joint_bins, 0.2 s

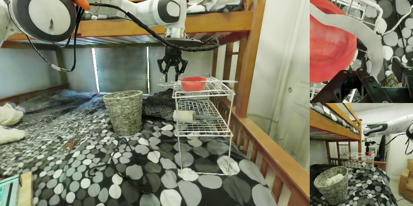R joints -7 35 16 -56 -8 89 -55, 713 41 401, -4 2 -100, -88 47 5, 45. Camera 226 -487 511, 57 77 -30, 80 -60 -1

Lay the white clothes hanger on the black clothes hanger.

129 133 128 133 128 124 127 130
